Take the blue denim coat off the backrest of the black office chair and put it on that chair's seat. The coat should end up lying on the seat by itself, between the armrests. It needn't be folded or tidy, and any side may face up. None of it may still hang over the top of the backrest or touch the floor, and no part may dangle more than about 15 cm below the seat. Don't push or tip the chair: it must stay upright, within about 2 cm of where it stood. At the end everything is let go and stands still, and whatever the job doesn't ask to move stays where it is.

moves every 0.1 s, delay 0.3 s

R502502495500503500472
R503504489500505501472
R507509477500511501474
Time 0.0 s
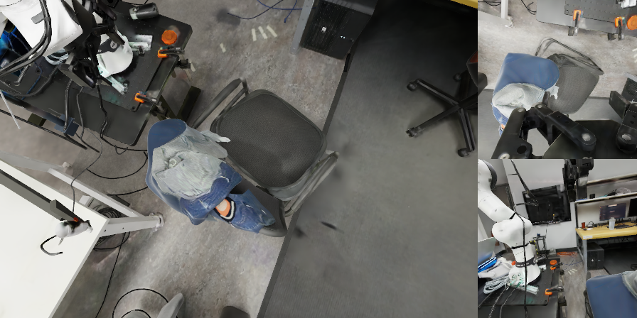C578 R437620329509599507523491597088e346561408

R511513465499516502484
R515518451499522503493
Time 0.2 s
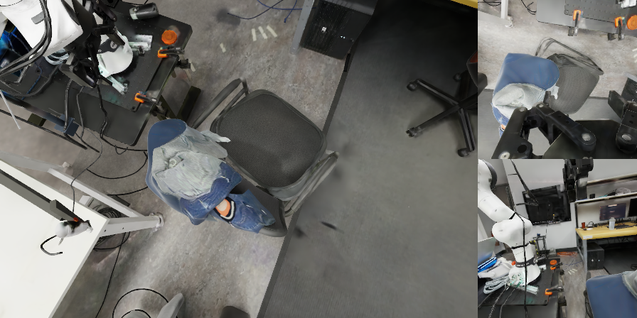C578 R437620329509599507523491597081e346560408

R518521442499526504500
R520523436499529504500
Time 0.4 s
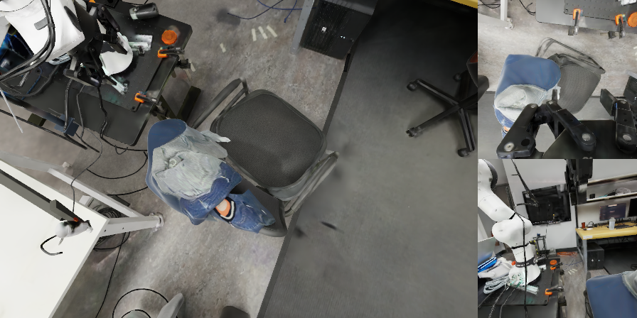C578 R438621327509599507528491596063e348560407

R522523434499530504500
R523523433500531504500
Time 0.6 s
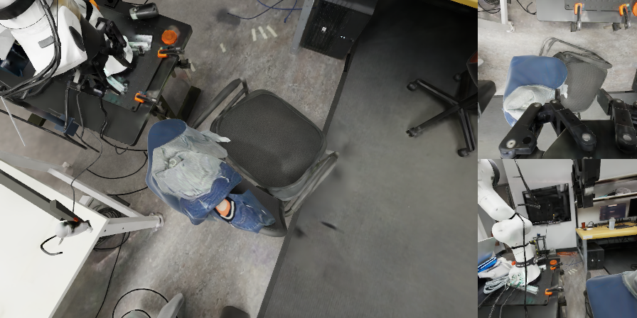C578 R440624321508600505538492592059e352558405

R523523433500531504500
R523523433500531504500
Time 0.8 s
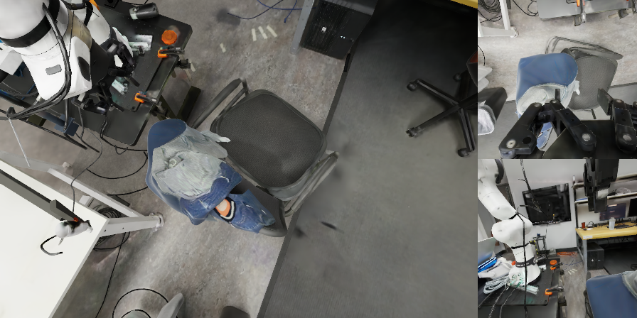C578 R442628313507600503550494586059e359556402

R523523432499530505500
R522521437499528504500
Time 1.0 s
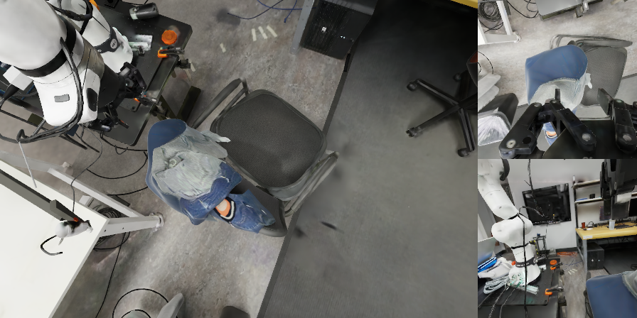C578 R445632304506600502563495578059e367554397

R520519442499525504500
R516514453499520503500
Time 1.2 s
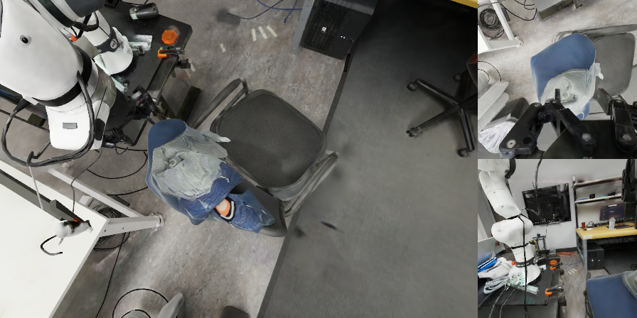C578 R448635295504600502574496567059e376554392

R513509462499516502500
R509504475500510501500
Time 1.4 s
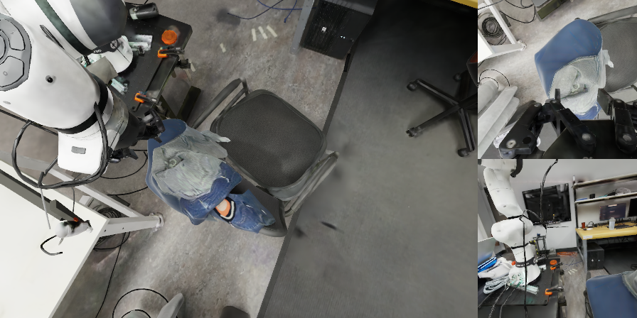C578 R451639287502600501582498557059e384555387

R506500484500506500500
R503498491500504499500
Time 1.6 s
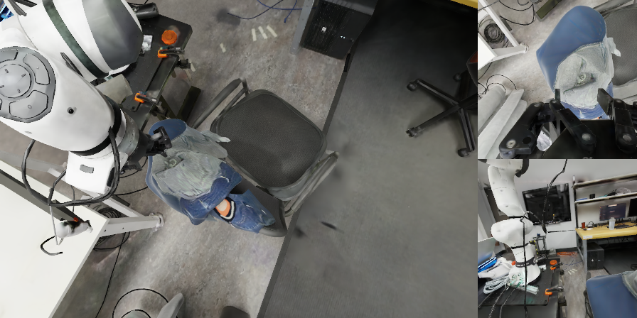C578 R453642281500600500587500549059e390556383

R501497495
R500497497
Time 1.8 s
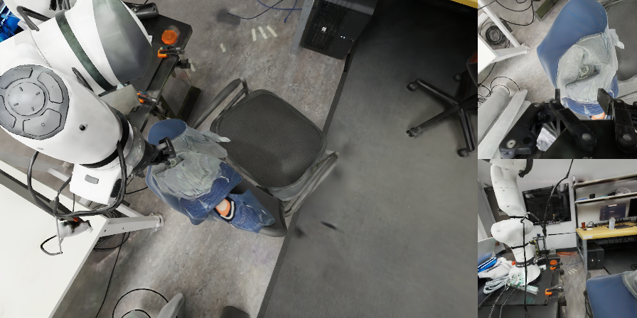C578 R454643278499600500589501545059e393557380

R500497498
R500498498
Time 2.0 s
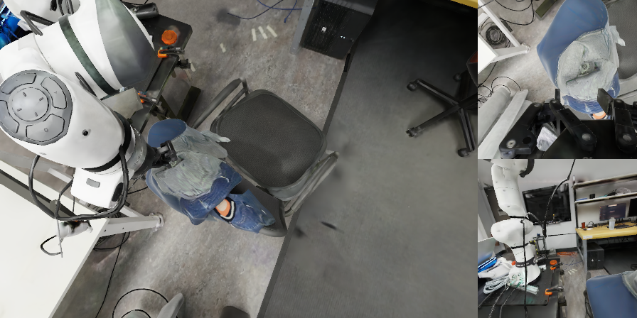C578 R454643277499600500590501544059e394558380

hold
hold
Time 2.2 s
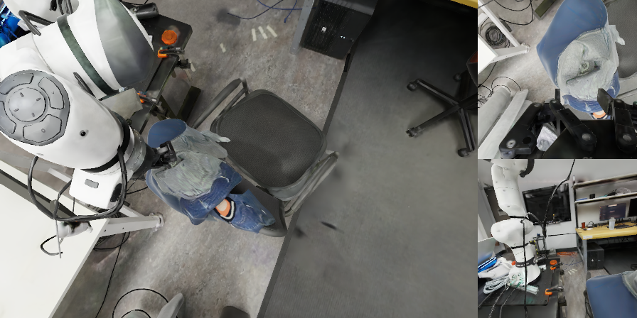C578 R454642276500600500590500543059e394558380

hold
hold
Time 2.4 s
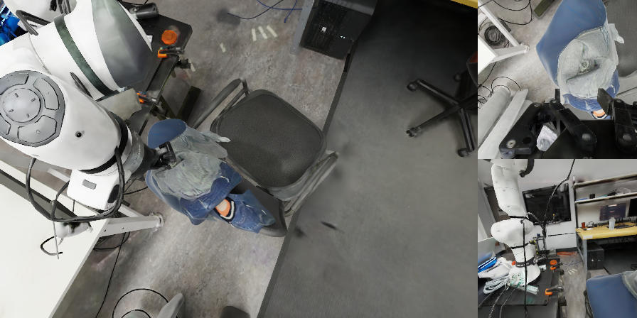C578 R454642276500600500590500543059e394558380

hold
hold
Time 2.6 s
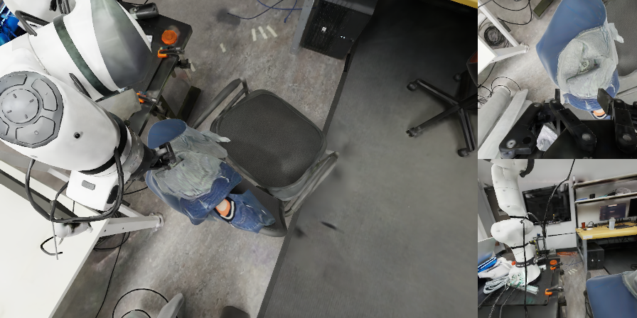C578 R454642276500600500591500542059e394558379

hold
hold
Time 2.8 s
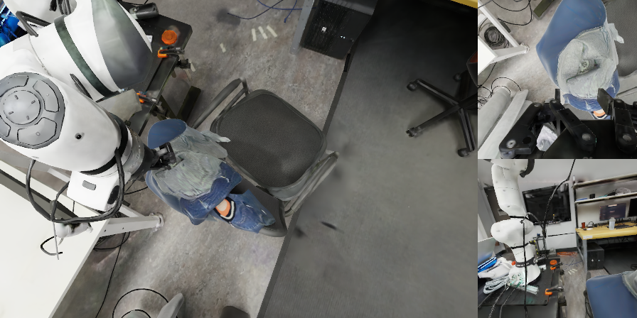C578 R454642276500600500591500542059e394558379

R499507502
R498514503500501500500
R497527504500502500500
R496538504500503500500
R497544503
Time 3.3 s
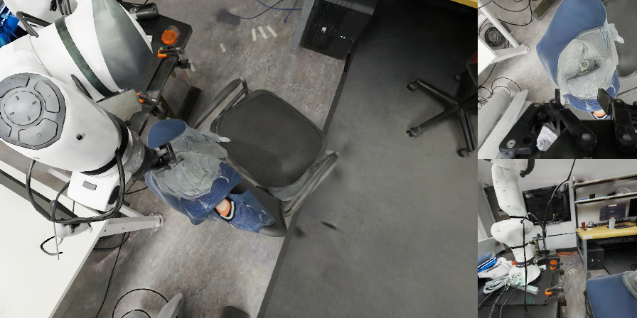C578 R454642276500600500591500542059e395558379

R498546502
R499541501
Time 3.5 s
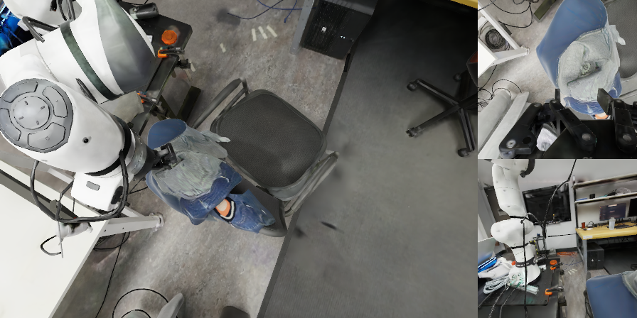C578 R454644277499600501591500541059e395558379

R500536501
R500527501
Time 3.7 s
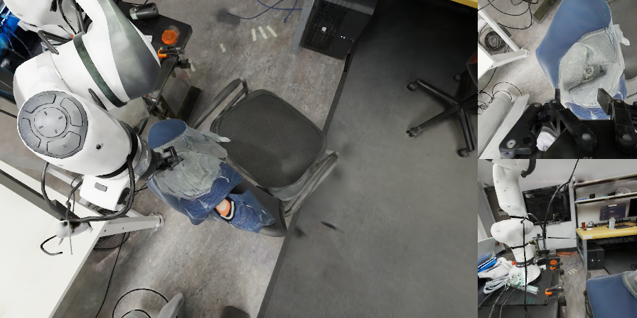C578 R453650277499600502592501540059e396558378

R500522501498499498500
R500516500498499498500
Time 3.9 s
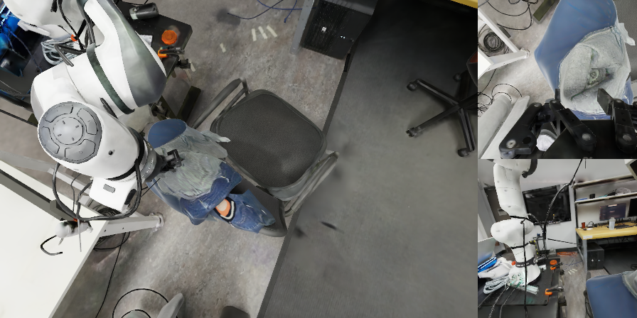C578 R453658277498600502592501539059e398559377

R500513500498499498500
R500509500498499498460
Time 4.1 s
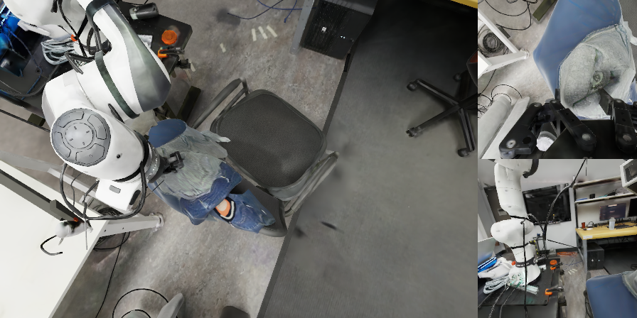C578 R453662277498600502592501539059e399560376

R500506500498498498460
R500504501498498498460
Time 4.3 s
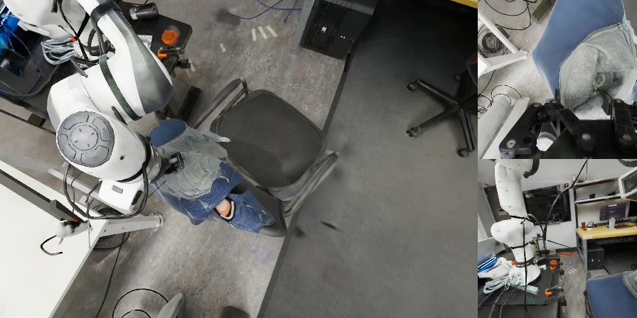C578 R453664277498600502592501538059e399560376

R500503501498498498460
R500503501498498498462
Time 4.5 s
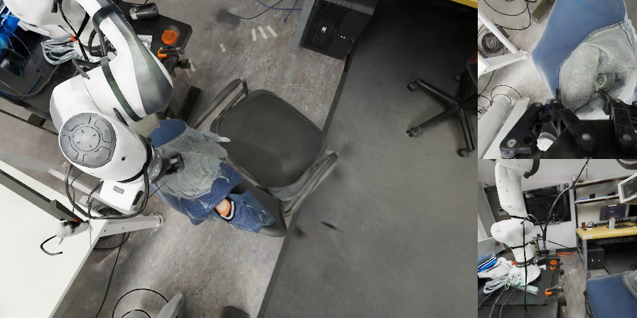C578 R453665277498600502592501538053e400560376

R500502501498498498471
R500502502499498498480
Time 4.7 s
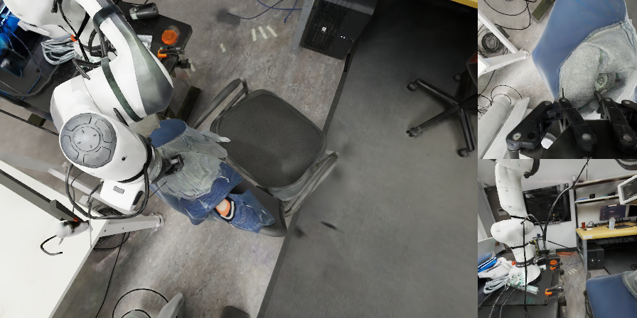C578 R453665277498600502592501538034e400560376

R497502501499498499485
R497502501499499500486
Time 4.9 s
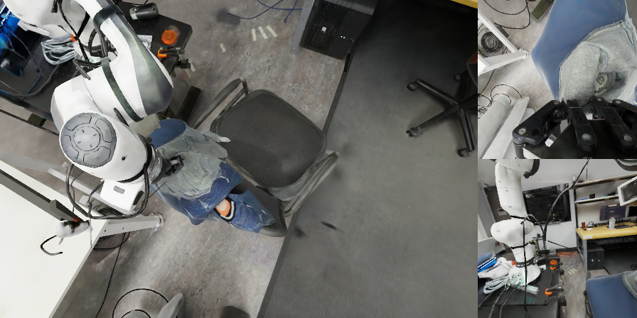C578 R454665277499600501592501538017e400560376

R497502501499500500486
R497501501
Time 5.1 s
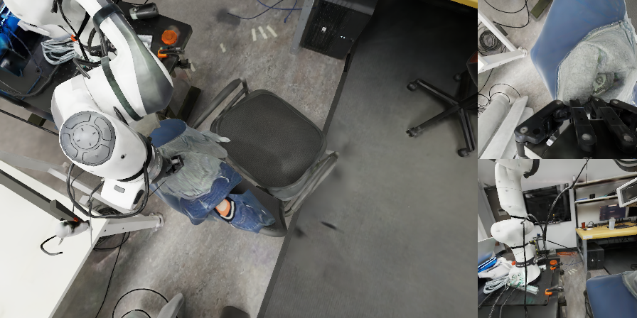C578 R454665277500600501592500539014e399560376

R497501501
R497501501
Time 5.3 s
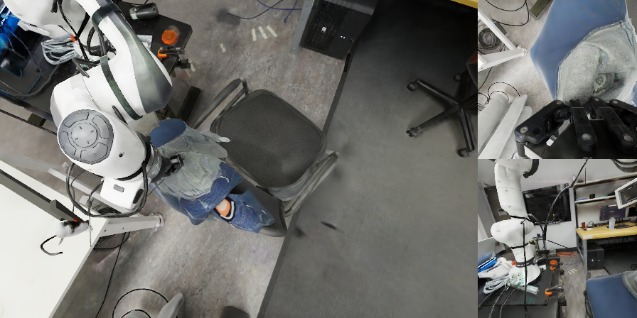C578 R454665277500600500592500540014e399560376

R497501501
R497501501
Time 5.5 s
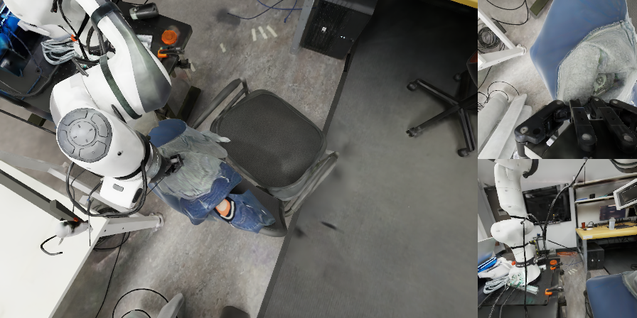C578 R454665277501600500592499540014e398559377

R497501501
R497494501
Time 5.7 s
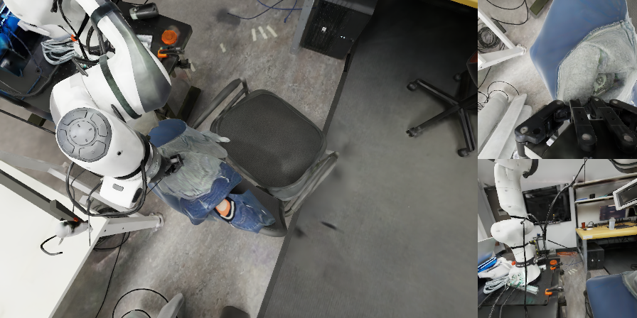C578 R454665277501600500592499540014e398559377

R497486501
R497469501
R497452501
R497435501
R497418501
R495416500
R495422499
